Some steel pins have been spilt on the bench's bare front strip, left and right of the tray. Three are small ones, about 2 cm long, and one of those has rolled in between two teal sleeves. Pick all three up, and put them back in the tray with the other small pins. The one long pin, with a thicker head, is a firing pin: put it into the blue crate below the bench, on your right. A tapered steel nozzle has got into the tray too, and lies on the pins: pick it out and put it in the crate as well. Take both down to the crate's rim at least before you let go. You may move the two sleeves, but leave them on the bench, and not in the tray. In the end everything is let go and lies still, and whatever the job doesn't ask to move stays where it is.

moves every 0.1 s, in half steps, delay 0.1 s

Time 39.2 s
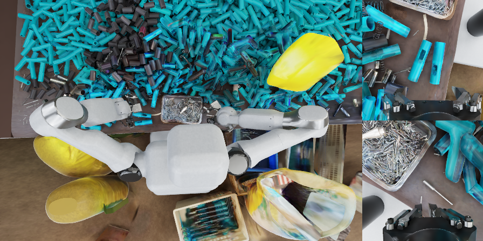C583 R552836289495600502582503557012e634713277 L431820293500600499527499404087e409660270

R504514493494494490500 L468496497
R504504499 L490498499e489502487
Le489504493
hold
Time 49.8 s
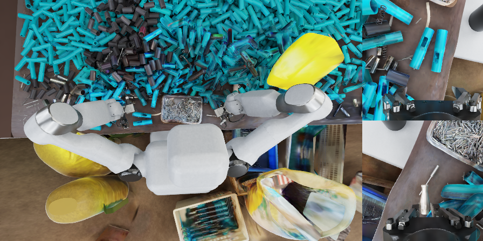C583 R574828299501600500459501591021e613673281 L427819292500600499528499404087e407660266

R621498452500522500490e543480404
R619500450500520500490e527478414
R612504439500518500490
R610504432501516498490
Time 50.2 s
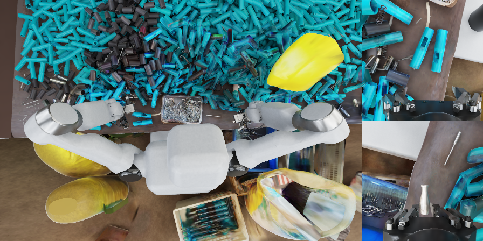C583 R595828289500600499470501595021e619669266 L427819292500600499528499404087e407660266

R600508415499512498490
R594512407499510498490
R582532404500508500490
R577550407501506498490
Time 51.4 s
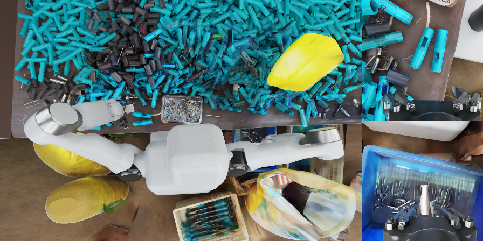C583 R626877254499600499479501598021e642714247 L427819292500600499528499404087e407660266

R511628505
R513628506
R512628508
R512628508
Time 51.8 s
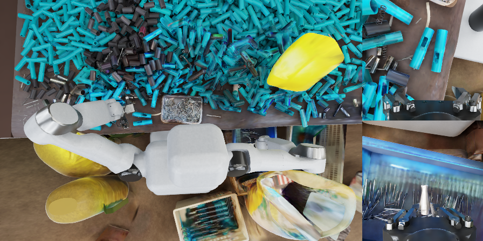C583 R626904254499600499479501598021e642741234 L427819292500600499528499404087e407660266

R513594506
R514564502e472568474
R514530502499502498514e484534481
R506510500500504500514
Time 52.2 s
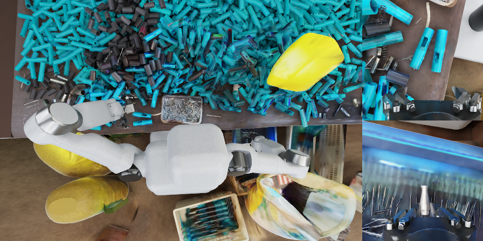C583 R627919254500600499480501598021e638757228 L427819292500600499528499404087e407660266

R508500502501502498512
hold
hold
hold
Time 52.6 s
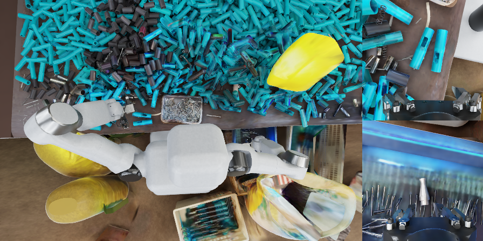C583 R628919255501600499481501598033e638756227 L427819292500600499528499404087e407660266

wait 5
R500470500
R500440500
R502402501500498500486
R494380498499498502486
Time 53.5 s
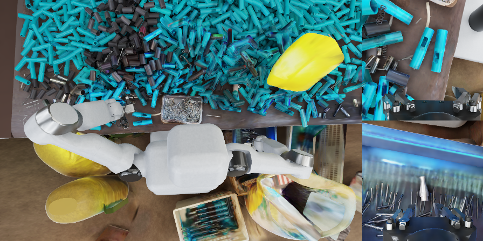C583 R629910255501600499482501598032e640749230 L427819292500600499528499404087e407660266

R494372500499498502490
R490372497
R489372495
R490372491
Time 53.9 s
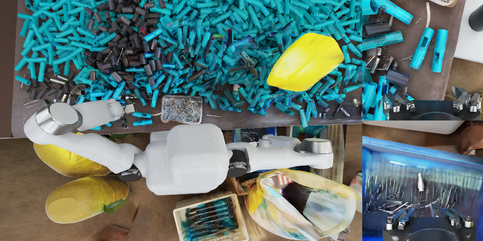C583 R629881256501600500482500598020e642717247 L427819292500600499528499404087e407660266

R488372492
R485372496e436370605
R468376510499502502500e426378588
R457382515498504499500
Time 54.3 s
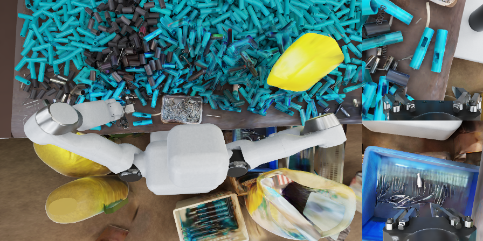C583 R627855257501600500482501598020e632690265 L427819292500600499528499404087e407660266

R433396532500508500500
R419410546499510502500
R401436558499510502500
R394454569501512502500
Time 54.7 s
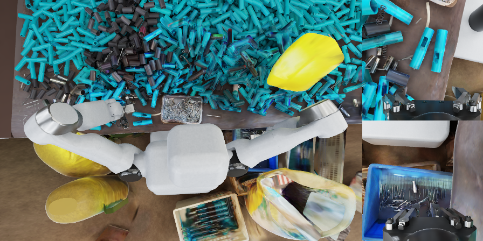C583 R615838264501600498489502599020e621674270 L427819292500600499528499404087e407660266

R387474571501512502500
R390486576502512501500
R384496574501512502500
R385500572501512502500
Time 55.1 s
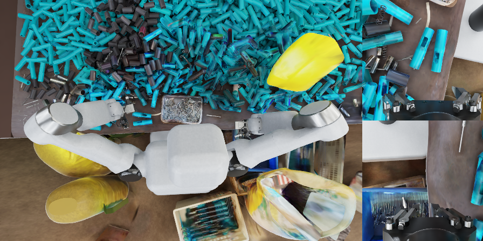C583 R590833280501600498501502600020e621675271 L427819292500600499528499404087e407660266

R383502572501512502500
R386502570501510502500e496564578
R386508569501508502500e462552608
R387516565502506501500
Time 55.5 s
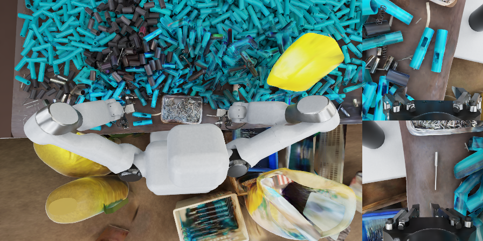C583 R567833294500600499511501599020e622687282 L427819292500600499528499404087e407660266

R412520542
R441518525e430506576
R476512512e451492543
R495504509
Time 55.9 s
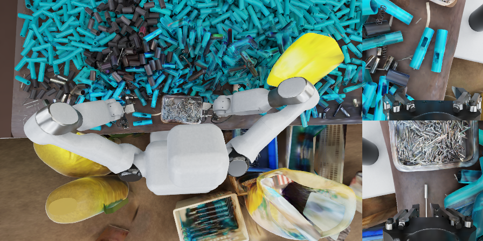C583 R553836300500600499512501599020e612692297 L427819292500600499528499404087e407660266

hold
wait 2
R493526504
R484552504
R489552501e447524552
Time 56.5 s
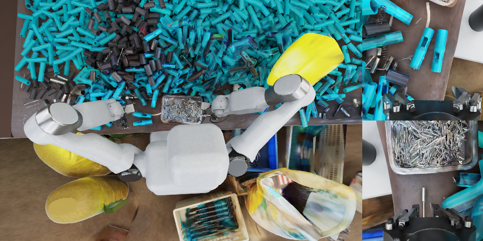C583 R552842300500600500512500599020e608693301 L427819292500600499528499404087e407660266

R496542501e442506544
R505526504
R504518499
R502510501500500500491e455486521
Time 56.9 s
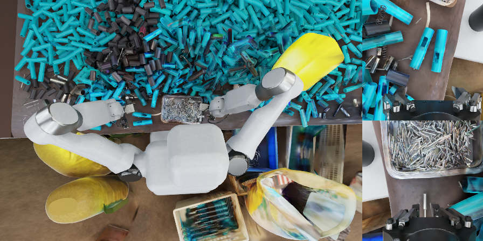C583 R552848300500600499512501599020e600696308 L427819292500600499528499404087e407660266

R499508502500500500491e442476524
R505502505501498498482
R503502503501500498487
R501500504500500500493
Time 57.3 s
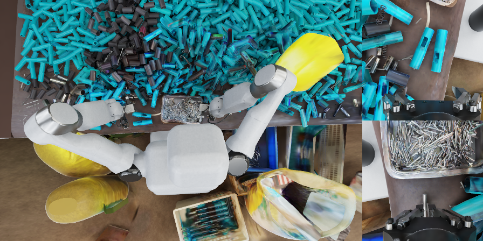C583 R552849300500600499512501599007e594694311 L427819292500600499528499404087e407660266

R499500502500500500493
R499500502500500500493
R499484502
R499470502
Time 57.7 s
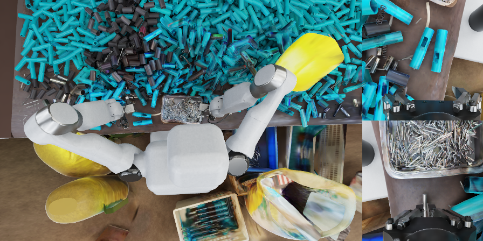C583 R551848300500600499512501599007e593691309 L427819292500600499528499404087e407660266

R500444500e477432477
R501426498e473408464
R501448502
R501484498
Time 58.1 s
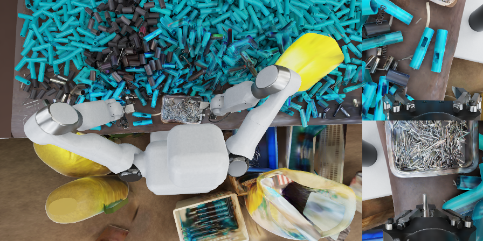C583 R551838301500600499512501599007e591682306 L427819292500600499528499404087e407660266

R500500494
hold
hold
R526494495500496500493
R553488494500490500493
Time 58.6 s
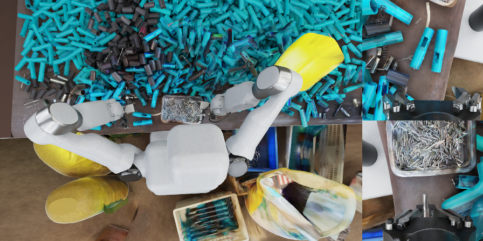C583 R553836300500600499510501599007e593678302 L427819292500600499528499404087e407660266

R591480492500486500493
R615474490500482500493e534446435
R625472482501484498493
R624474478501484498493
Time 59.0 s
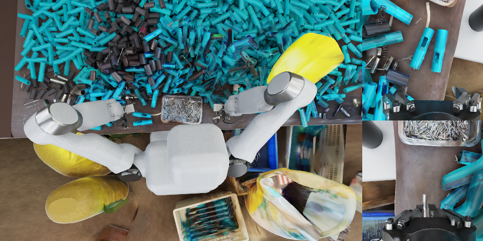C583 R574832298500600499496501600007e598670292 L427819292500600499528499404087e407660266

R619480460501486498493
R616486448501488498493e531474440
R602492430500492500493e533484447
R594496420500494500493
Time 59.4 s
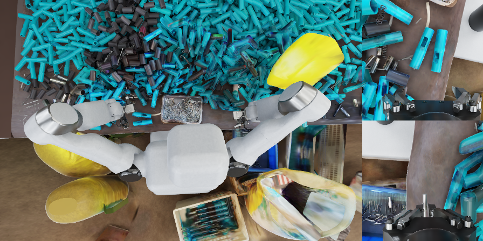C583 R597829288500600500485500599007e603664282 L427819292500600499528499404087e407660266

R586500405
R578504397498498499493
R567514392
R566522394e550532485
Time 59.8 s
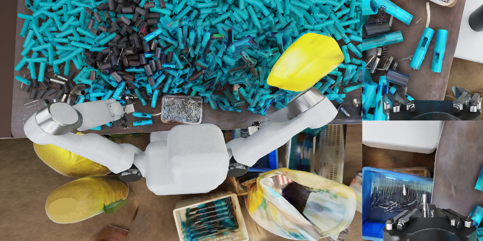C583 R611829271500600500482500598007e607665277 L427819292500600499528499404087e407660266

R561544398498500499493e569556483
R560562409
R550584422
R544598437
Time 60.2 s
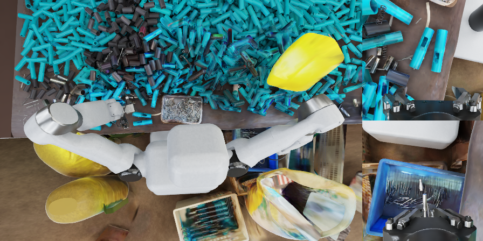C583 R624842249500600499481501598007e623680272 L427819292500600499528499404087e407660266

R532612459
R526618474
R518622488
R514624495
